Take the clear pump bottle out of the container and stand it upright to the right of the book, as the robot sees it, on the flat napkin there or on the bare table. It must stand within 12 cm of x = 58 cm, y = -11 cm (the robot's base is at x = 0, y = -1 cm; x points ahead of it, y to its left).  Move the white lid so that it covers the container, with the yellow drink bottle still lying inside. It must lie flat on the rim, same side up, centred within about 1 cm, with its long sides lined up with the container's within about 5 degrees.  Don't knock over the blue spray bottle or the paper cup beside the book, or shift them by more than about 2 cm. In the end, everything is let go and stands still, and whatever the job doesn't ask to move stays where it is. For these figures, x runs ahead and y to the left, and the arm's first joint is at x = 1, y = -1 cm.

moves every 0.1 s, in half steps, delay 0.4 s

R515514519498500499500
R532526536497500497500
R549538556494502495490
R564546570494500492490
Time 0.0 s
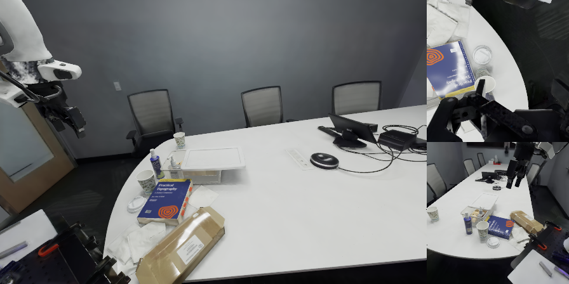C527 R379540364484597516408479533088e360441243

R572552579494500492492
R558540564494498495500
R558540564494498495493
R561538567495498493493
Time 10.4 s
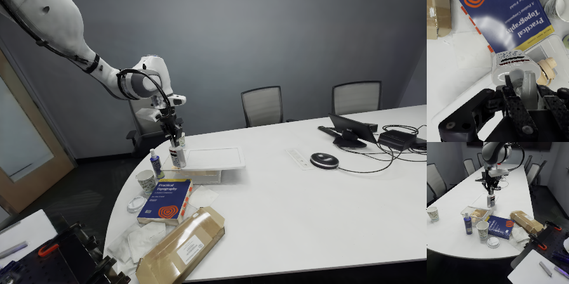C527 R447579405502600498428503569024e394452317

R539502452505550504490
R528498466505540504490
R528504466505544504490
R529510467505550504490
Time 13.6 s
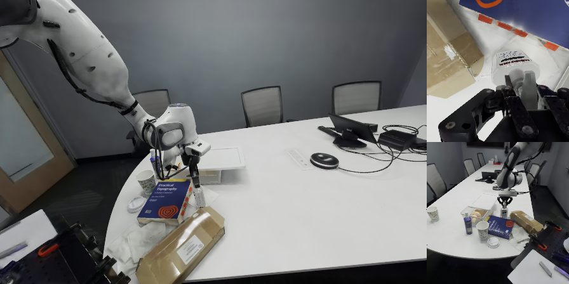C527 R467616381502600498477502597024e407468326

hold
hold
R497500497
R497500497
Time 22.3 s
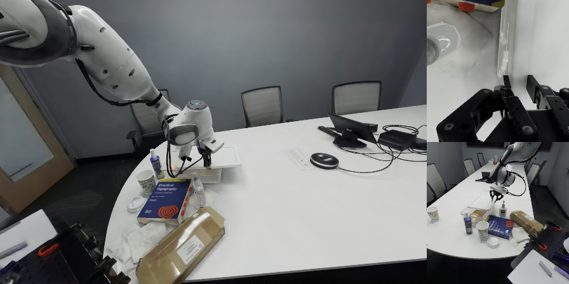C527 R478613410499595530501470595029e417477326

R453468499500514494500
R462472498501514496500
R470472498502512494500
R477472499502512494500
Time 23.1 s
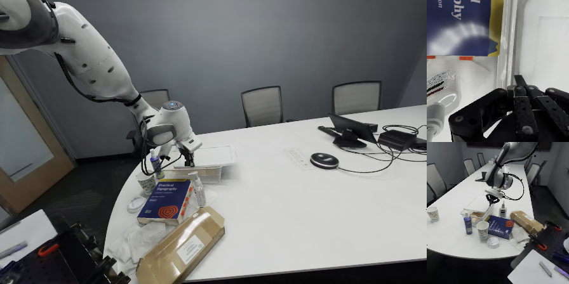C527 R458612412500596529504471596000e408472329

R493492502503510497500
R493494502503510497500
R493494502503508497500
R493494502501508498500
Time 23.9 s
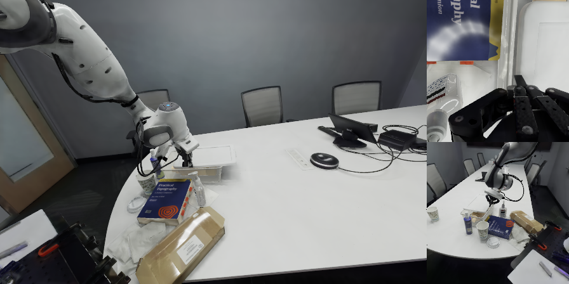C527 R457613412502596529505471595000e407471329

R493494502500506497500
R493494502500506497500
R496474502500506497514
R500452503500506497500
R530452505500506497515
R560450507500504500506
R579454511
R595462517500500500513
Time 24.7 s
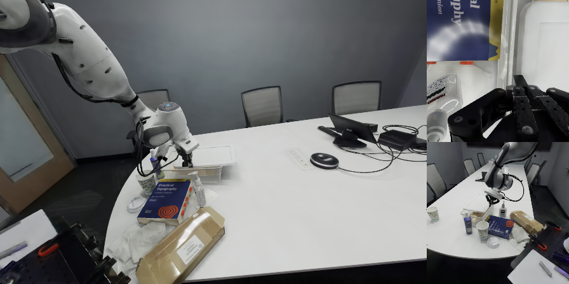C527 R457613412502596529505471595007e407471329

R600472519498498499513
R596484521500496497511
R581492523
R570494524500498497510
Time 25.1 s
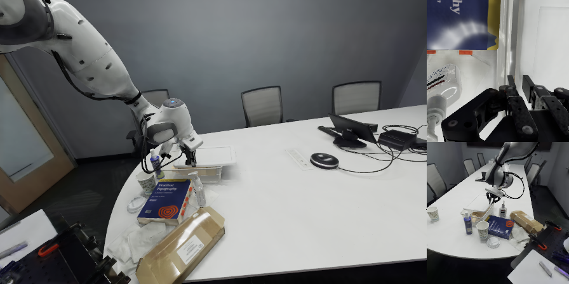C527 R464609412501596529507471596019e408471329

R560494523500498497510
R554490523498498496508
R548486521
R544484520
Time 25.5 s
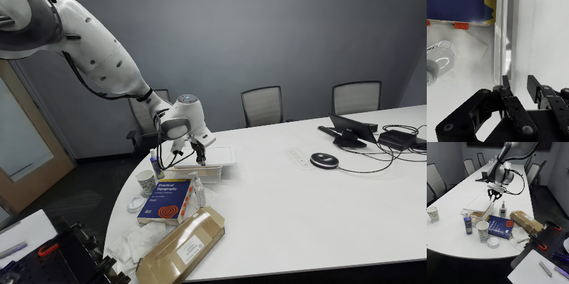C527 R474608412500596529506471596031e412474328

R541484517
R539484516500498497500
R539484513
R538484512
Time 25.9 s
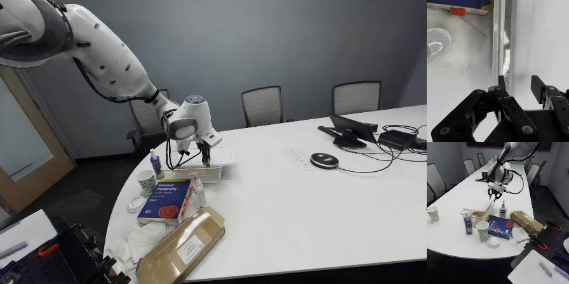C527 R480610413500596528505472596041e414478329

R532482512
R523482513
R519482512
R516480512
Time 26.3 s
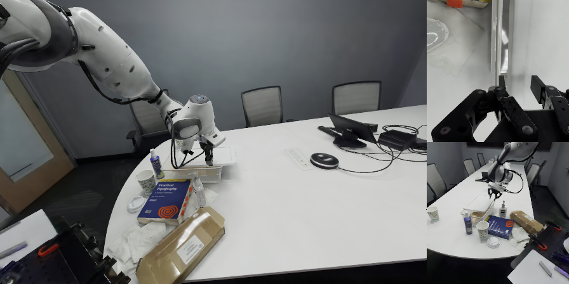C527 R483610414500596528504472596040e415480329

R516480512
R516480512
R513482509
R510488504
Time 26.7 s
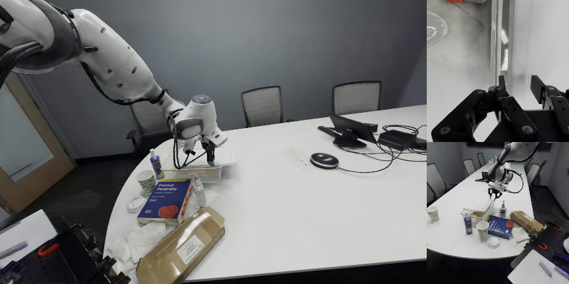C527 R484610414500596528504472596040e416481329

R506494500
hold
hold
hold
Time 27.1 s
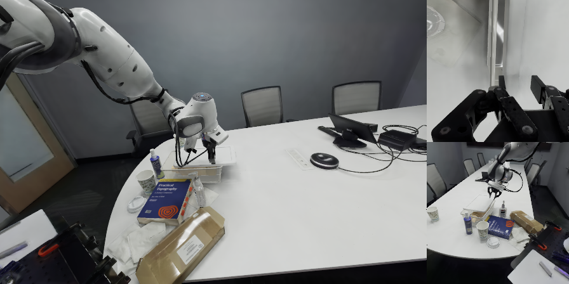C527 R486608415501596529502471596040e416481329

hold
R500512500
R500522500
R502528501497500500500
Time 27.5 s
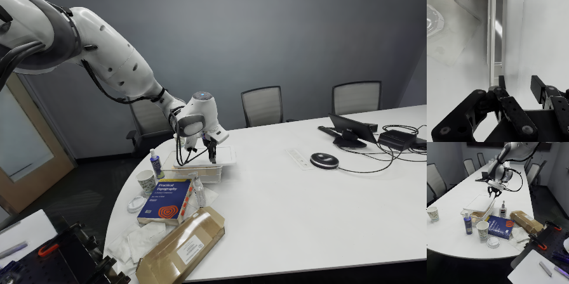C527 R486608415501596528503472596040e416481329

R503528503
R506524505
R508522507
R508522507
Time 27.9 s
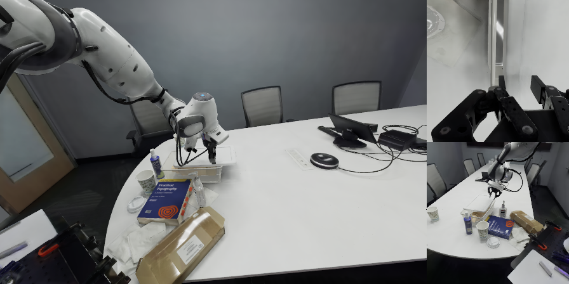C527 R486609415501596528504472596040e416481329

R508522507
R508520507
R509514505
R507510504
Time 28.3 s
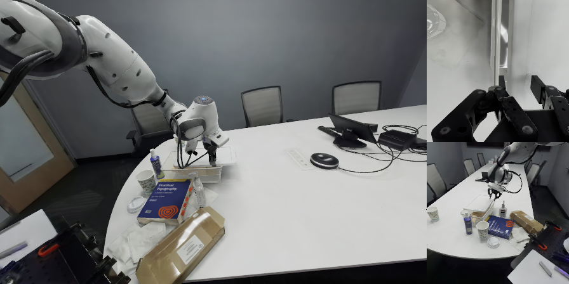C527 R486613415500596527504473596040e417484330

R506510502
R504510501
R504512501
R504510501
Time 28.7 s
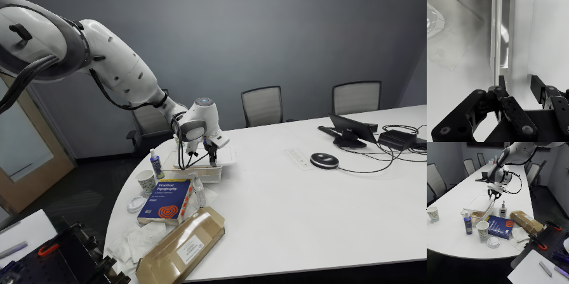C527 R487614415500596527504473596040e417485331

R504510501
R503510500
R500510500
R500510500
R500510500
R500504500
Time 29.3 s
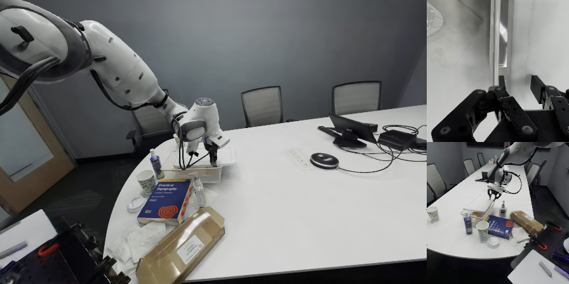C527 R487614416501596527504473596040e417485331

R500498503
R499500504498500499495
R500500506498500499495
R500506506
R498508506
R497506503
R496504502
R496502499
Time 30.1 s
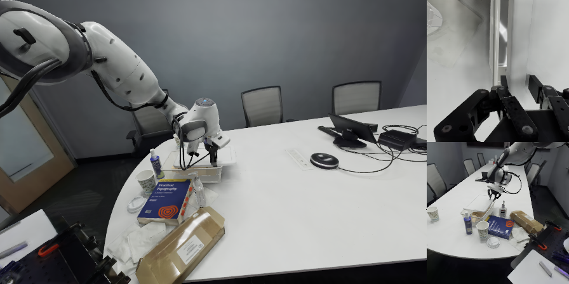C527 R487614416501596527504473596035e418486331

R494502498
R494502498
R494502498
R494502498
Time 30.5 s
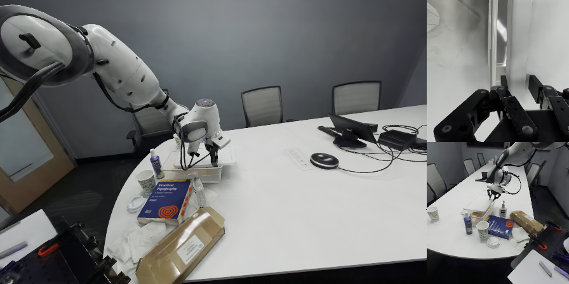C527 R488615417501596527504473596035e418487331

R494502498
R494502498
R494502498
R496502499
R496502499
R494502498500498500465
R494502498500498500465
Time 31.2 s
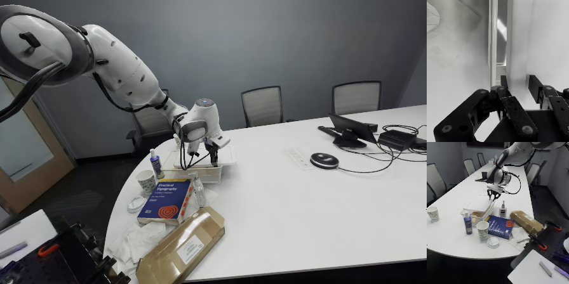C527 R488615417502596527504473596035e417487332

R496502499500498500465
R494502498
R494502498
R494502498
R494502498
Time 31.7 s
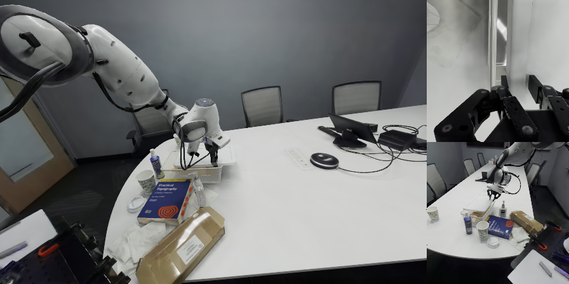C527 R488615417502596527504473596034e417487332

R494504498
R494504498
R494504498
R494504498
R493504496
R493504496
R493504496
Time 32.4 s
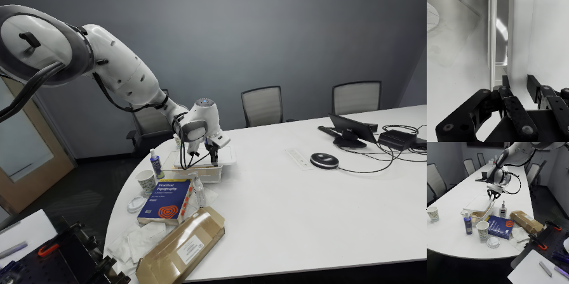C527 R488615417502596527504473596030e417487332

R493504496
R493504496
R493504496
R493500496
R491494495
R490484494
R488472492
R484460491
R478446489
R458446481502502501490
R440446474503504503490
R426452469504506501490
R424456471507508498490
R435458474508506499490
R442464478508506499490
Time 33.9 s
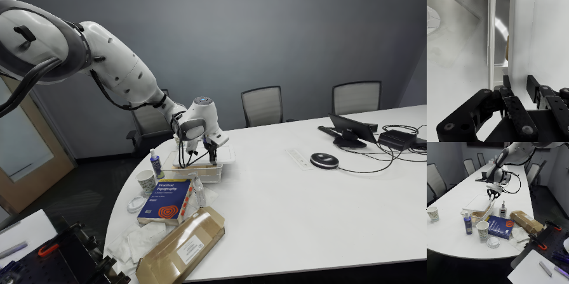C527 R485613416501597526504474597029e415484332

R452468479508506499490
R459472483508506499490
R464472487508506499490
R471470491508504499490
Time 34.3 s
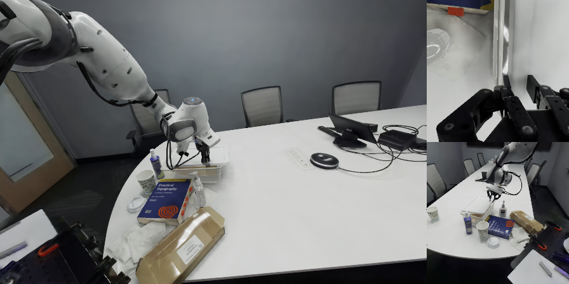C527 R477612414502597526505474596029e412479331

R477472493508504499490
R481476494507502501490
R486480495507502501490
R487482497506500500490
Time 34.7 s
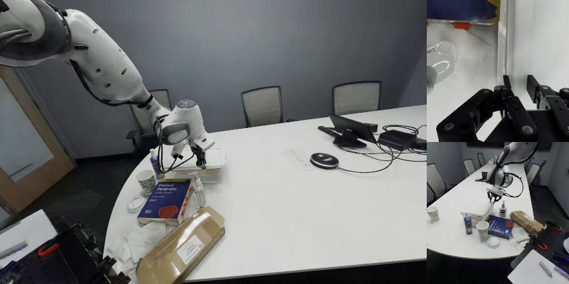C527 R473613412503596527507473596029e411477330

R490480496507500498490
R490480496507500498490
R490480496506500500490
R490480496506500500490
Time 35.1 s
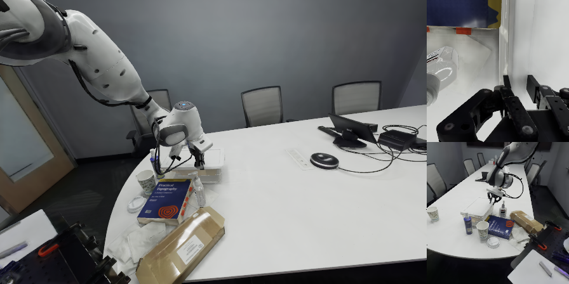C527 R471614411503596527508473596029e411476330

R490480496506500500490
R490480496506500500490
R493478496
R495478496
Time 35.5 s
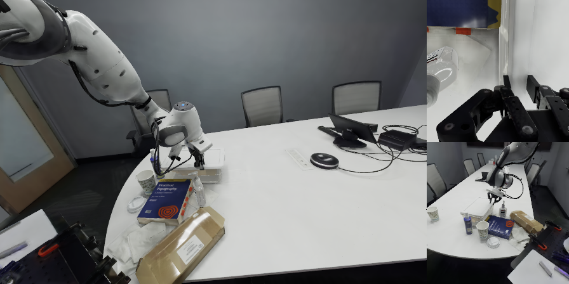C527 R471614411504596527508472596029e411476330

R501480498
R503486500
R503494500
hold
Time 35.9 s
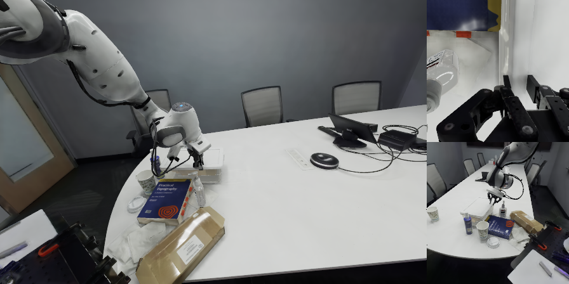C527 R470614411504596529509471595029e411475330

R500504503
R500504503
R500504503
R502504504
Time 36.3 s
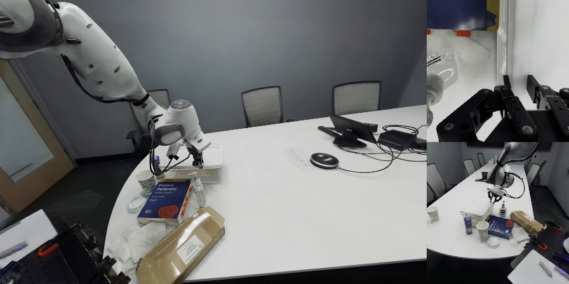C527 R470611411504595530508470595029e411474328

R503504503
R503504503
R503504503
R503504503
R503504503
R503504503
R503504503
R503504503
R502502504
R502502504
R503500505
R502500504
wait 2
